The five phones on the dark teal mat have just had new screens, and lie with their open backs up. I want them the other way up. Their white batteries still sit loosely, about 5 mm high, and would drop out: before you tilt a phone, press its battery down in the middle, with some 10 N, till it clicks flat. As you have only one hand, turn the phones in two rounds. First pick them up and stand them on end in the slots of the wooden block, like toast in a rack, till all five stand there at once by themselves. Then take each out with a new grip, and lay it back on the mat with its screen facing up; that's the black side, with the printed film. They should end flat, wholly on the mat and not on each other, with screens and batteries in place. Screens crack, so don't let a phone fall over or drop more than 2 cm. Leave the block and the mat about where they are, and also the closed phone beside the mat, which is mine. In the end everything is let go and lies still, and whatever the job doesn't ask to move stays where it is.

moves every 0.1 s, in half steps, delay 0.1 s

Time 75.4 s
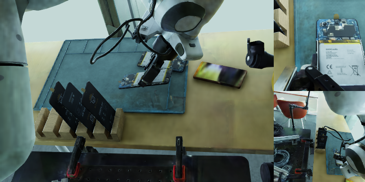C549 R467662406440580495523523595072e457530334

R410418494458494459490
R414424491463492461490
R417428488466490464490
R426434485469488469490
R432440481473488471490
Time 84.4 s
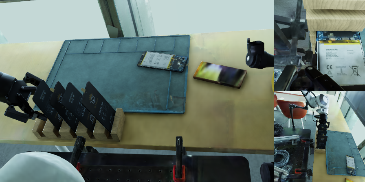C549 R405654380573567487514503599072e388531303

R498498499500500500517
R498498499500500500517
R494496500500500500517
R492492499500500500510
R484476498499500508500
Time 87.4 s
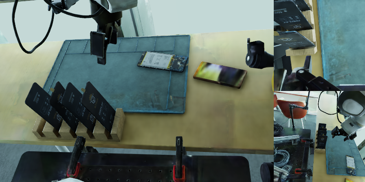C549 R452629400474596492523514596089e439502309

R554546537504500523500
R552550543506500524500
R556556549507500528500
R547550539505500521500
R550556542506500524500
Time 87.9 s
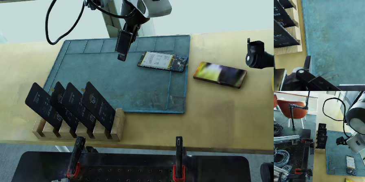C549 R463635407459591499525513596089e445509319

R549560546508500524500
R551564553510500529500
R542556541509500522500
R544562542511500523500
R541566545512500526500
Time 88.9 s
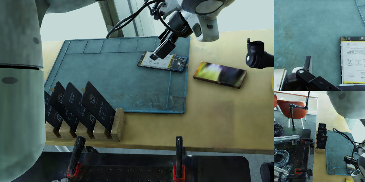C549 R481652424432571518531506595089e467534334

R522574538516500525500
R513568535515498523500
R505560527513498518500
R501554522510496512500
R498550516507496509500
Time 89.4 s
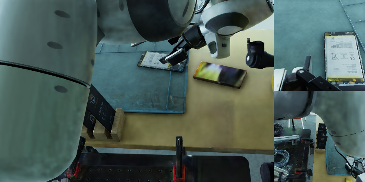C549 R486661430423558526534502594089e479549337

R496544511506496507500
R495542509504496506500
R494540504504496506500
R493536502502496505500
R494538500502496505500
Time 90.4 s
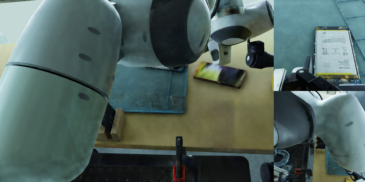C549 R486668434421554529534500594089e482560337

R491522490
R491522490
R493522491
R496516492
R500510496
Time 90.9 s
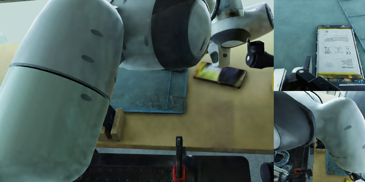C549 R485670433420553528533500594089e482562337

hold
hold
R503496499
R503496499
hold
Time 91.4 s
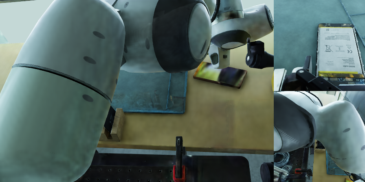C549 R485671433420553527532500595089e483563337

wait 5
R496506499500504500500
R496512500
R496516500500506500500
R495520502500508500500
R497520503500508500500
R499518504501506498500
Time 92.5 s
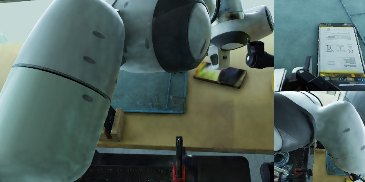C549 R485671433420553528533501594089e482563337

R500514504501506498500
R500512506
R500512506
R500512504
R499510504
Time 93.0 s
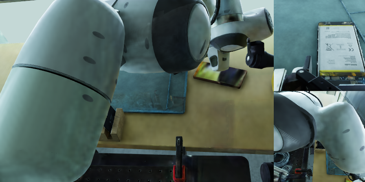C549 R485672433420553529534501594089e482564337

R497506501
hold
hold
R499496502
R499496502
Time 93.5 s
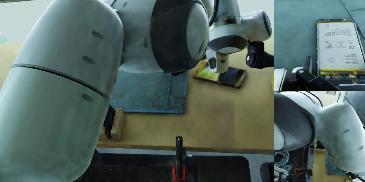C549 R485674433421553530536500593089e482564338

R502496501
R502496501
R502496501
R502496501
R502496501
R502494501500500500460
R502494501500500500460
R500494500500500500460
R500496500500500500460
R498494499498500499460
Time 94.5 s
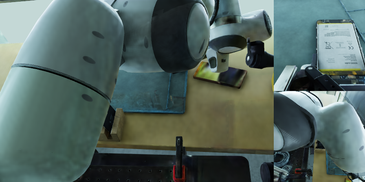C549 R485673433421553531536500593072e482563337

R496488499498500499460
R490472498491500495460
R481458499486502491490
R462442499473504481490
R445432494461506473490
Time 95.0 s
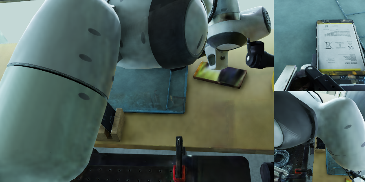C549 R484670435422554531537500593072e480560338

R428426488453506465490
R415424483448504461490
R405424475449504460490
R402426470448502457490
R410436466455502460490
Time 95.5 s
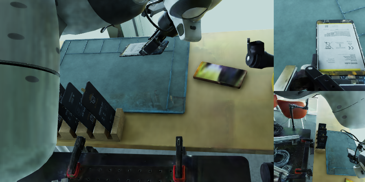C549 R469658436434574516539515591072e463543339

R419444465461500462490
R429452467466500466490
R435458467468498467490
R437460470470496467490
R432460470471496468490
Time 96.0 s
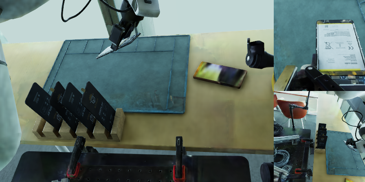C549 R450649433451587498541525588072e446533337

R452466475477496475490
R448466474477496475490
R447464472478494473490
R439462469475492469490
R449464477480492473490
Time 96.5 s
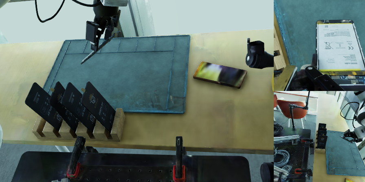C549 R437645429464592485541530586072e436530334

R444464479481490471490
R443466476481490470490
R438466472481488465490e455504490
R452470480485490471490e464506493
R448472479488490470490
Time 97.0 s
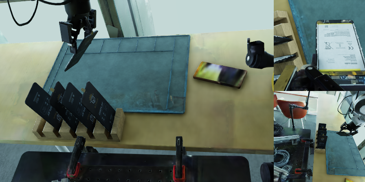C549 R423641424479594474538532587072e427530332

R443474475488488468490
R439472469487486465490
R431474461489482460490
R428476458493480457490
R441480463495482457490
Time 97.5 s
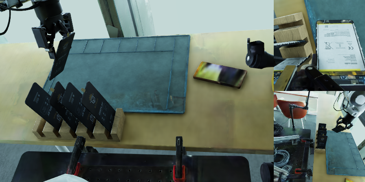C549 R409638417497594467534532589072e418530328

R447484459497480456490
R455484455500480453490
R470488465501484458490
R472492455504482455490
R475496446508480450490
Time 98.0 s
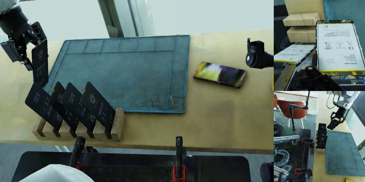C549 R395637408521592467527527593072e407530322

R491494460507484458490
R492496452512484457490
R497496452514482456490
R506494466516486463490
R508494462516488470490
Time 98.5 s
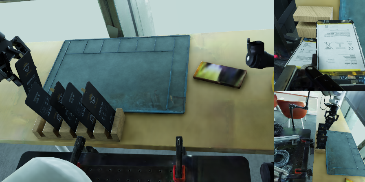C549 R390639397544586474520519596072e397529313

R511492466514492475490
R516488468512494479490
R515484471513496481490
R514478484512496485490
R514476486511498489490
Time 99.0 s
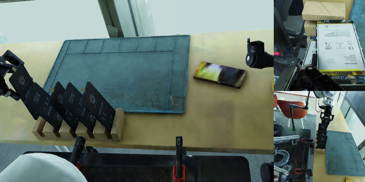C549 R389642389556581481516513598072e392528306

R515476489510500491490
R514478490509500493490
R514480490509500493490
R513480488509500493490
R512482485507500492490
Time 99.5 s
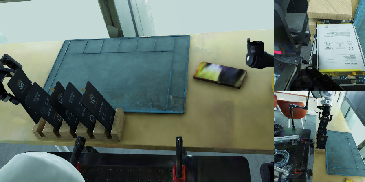C549 R390642385558580483515511598072e391526303

R512482492507500494490
R511480500507500494490
R511480504508500495490
R510480508508500495490
R509480510508500495490
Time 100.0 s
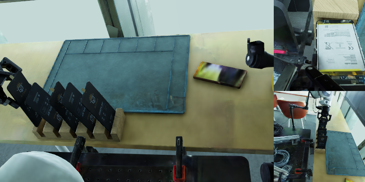C549 R390642383559579483514511598072e391525301

R507478511508500495490
R505478510506502496490
R502484505
R503490503
R503496499
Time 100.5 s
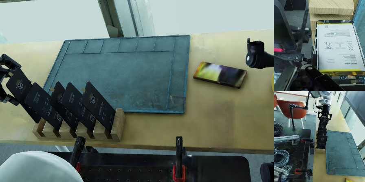C549 R391640384560579485515507599072e391524300

hold
hold
hold
hold
hold
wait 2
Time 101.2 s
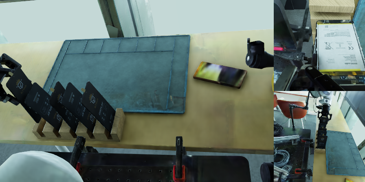C549 R391640384560578485515507599072e391524300

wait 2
R499512502
R499520502501498498490
R502532501
R503542499
R502540501
R500542504
R500540506
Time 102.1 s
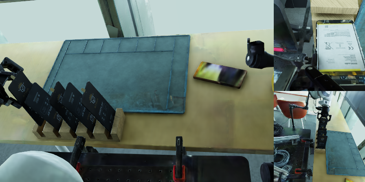C549 R392642383562577484515508599072e390525300

R498538506
R498536506
R497536503
R499538504
R499536504
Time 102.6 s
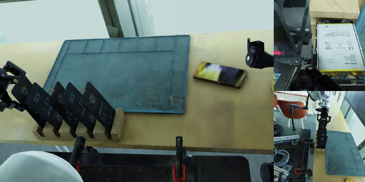C549 R392646383563576485514507599072e389527301

R499532504
R499528504
R499524504
R499522504
R499520502
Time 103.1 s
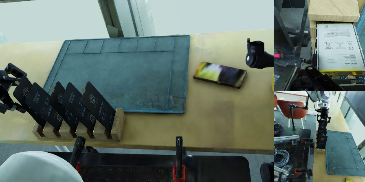C549 R392648383563577486514507599072e388528301

R497516501
R496508499
R494502498
R494498498
R496498499
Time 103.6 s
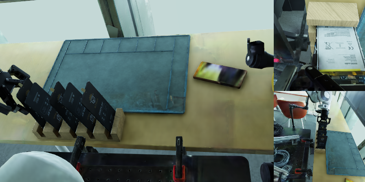C549 R393650383561578485515507599072e389529302

R496498499
R496498499
R496498499
R496498499
R496498499
R496498499
R496498499
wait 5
R502498501500500500517
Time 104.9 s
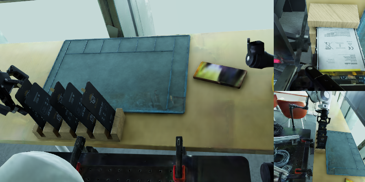C549 R392650383561578485515507599072e388529302

R502498501500500500517
R497498501500504500517
R493496502498506499510
R480496503499518497500
R471494504499526497500
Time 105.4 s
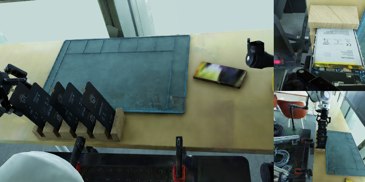C549 R391650383560579485516507598088e389529302

R461496518500536500500
R457504531500540500500
R465508560501536509500
R476512583501528515500
R489514575501518513500
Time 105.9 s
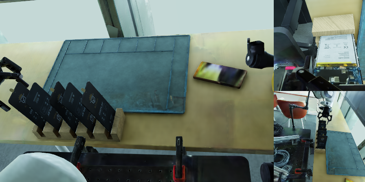C549 R383647386551582474534508594088e390532307

R505514579502510518500
R513512580502504522500
R516512583503498527500
R532512587504496534500
R546512583508494537500
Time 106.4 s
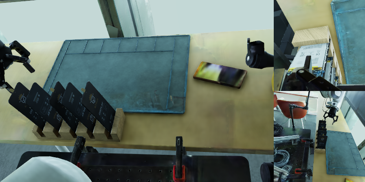C549 R384646401537589474539510592088e396535316

R550510572506494536500
R563506555506496536500
R571502539507496539500
R569502526508494537500
R577500512507494539500
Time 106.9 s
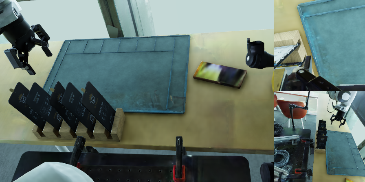C549 R395646416517597481535512593088e405532322

R581500500507494539500
R584500493507494539500
R587502483508496537500
R588502475509496538500
R587502468509494538500
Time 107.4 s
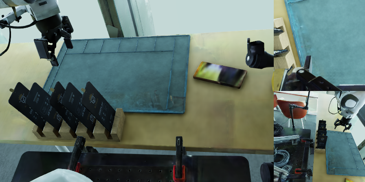C549 R412646421495599487530514594088e417524324

R586502459511494538500
R586502453511494538500
R583502448512494536500
R580504440512494536500
R576504434514494537500
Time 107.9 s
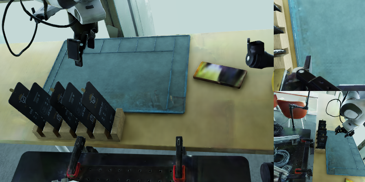C549 R429646417472596494525514596088e430517323

R570506432515496535500
R565506424515496535500
R559506415516496538500
R546506417513494535500e572474480
R536506409514494537500
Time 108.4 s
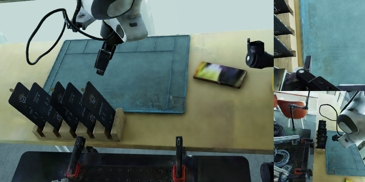C549 R444647407451587502521510597088e443512321

R527506404515494540500
R516504412514494537500
R503508405515494535500
R490510407513496535500
R480510409512496532500
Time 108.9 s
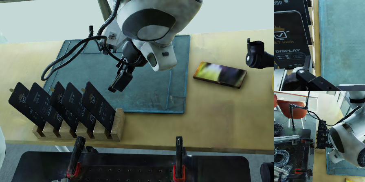C549 R450648393433574508517505598088e454510319

R475510418510496525500
R473508430508496520500
R472506443507498515500
R473504452504498512500
R477502457503498510500
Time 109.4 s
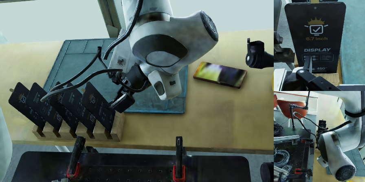C549 R447650381423563511515501599088e459510319

R484500464503500510500
R486500469502500507500
R486500469502500507500
R486500469
R483500470
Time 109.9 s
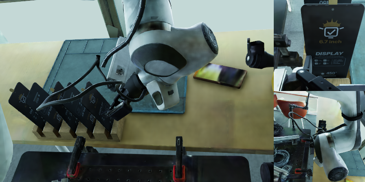C549 R444651377421560512514500599088e459509318

R488500476
R492500480
R496500483
R497500486
R497500486
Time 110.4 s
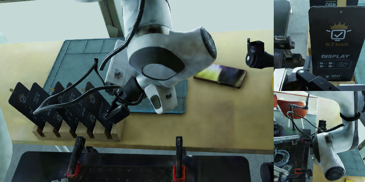C549 R443651375420559512514499599088e459509318

R497500486
R498500489
R499500491
R500498496
hold
hold
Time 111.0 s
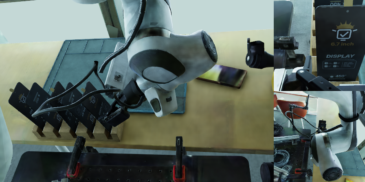C549 R442651374420559512514500599088e459509318

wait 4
R495504502
R488506504
R483506504
R481508506
R482510504
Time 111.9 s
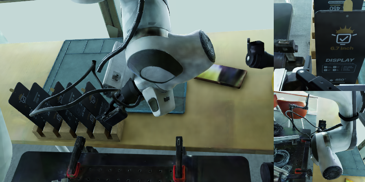C549 R441650374419558512514500599088e459509317

R488512504
R493512502
R499512502
R500514500
R502514501
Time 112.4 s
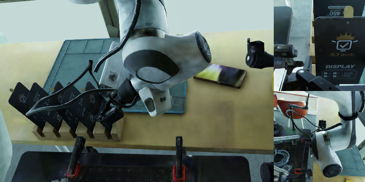C549 R439650375419557512514500599088e459509317

R502514501
R502512501
R500512500
R502510501
R502506501
R504504501
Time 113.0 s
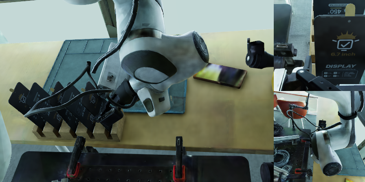C549 R438651375420559512514500599088e458509318

R504502501
R503500503
R503500503
hold
hold
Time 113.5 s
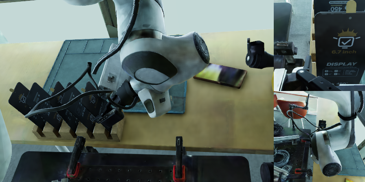C549 R439652374420559512515500599088e458509318

hold
hold
hold
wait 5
R498496499501500503460
R498496499501500503460
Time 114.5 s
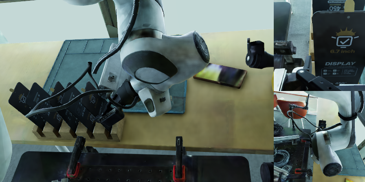C549 R439652375420559512514500599087e458509318

R498498499499500502460
R500498500499500502460
R500492500500500500460
R497486501500500500460
R493468502500500500460
